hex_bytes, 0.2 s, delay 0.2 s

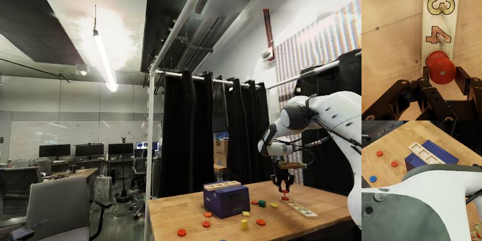R 616 329 941, 0 100 -1, -100 1 4, 37. Camera 395, 1 -14 99, 100 4 0

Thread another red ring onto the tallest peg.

7FC801801800800800FFF
